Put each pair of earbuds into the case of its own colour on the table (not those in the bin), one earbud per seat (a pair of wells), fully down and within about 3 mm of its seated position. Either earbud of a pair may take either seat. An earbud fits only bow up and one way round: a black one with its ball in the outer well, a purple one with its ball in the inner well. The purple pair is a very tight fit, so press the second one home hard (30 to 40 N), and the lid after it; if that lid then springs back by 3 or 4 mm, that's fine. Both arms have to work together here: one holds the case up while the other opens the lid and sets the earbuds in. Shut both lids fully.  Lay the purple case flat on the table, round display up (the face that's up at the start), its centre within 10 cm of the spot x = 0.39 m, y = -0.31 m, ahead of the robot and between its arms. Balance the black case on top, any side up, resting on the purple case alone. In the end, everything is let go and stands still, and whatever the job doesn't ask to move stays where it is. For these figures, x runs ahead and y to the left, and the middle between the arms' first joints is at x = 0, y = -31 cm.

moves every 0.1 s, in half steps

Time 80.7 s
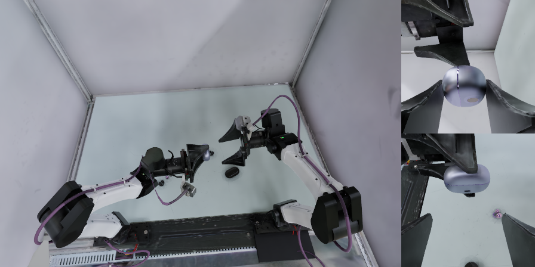C557 R513680350402516492492502600086 L503681350599503515497600496049

L514504495502508498490
L514504495502508498490
L512504495502506498490
L508498497
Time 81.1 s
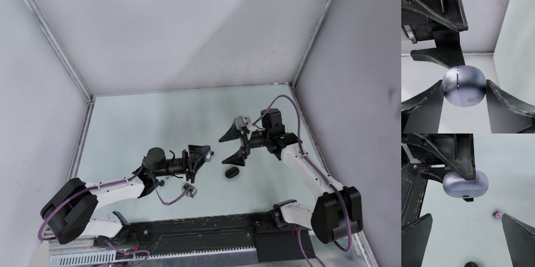C557 R513680350402516492492502600086 L504682349599503513497600497049

L504492496
L502494500
hold
hold
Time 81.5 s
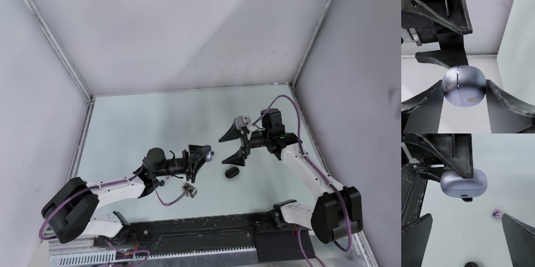C557 R513680350402516492492502600086 L505681349599502512499600498049

hold
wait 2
R480504494500500502500
R467506491
R465510489500500504500
